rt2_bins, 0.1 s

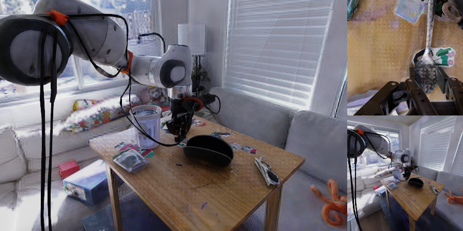R 663 58 12, -1 0 -100, -100 -9 1, 35. Camera 125 -460 415, 64 66 -38, 71 -70 -2

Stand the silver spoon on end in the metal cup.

0 128 128 128 128 128 128 255
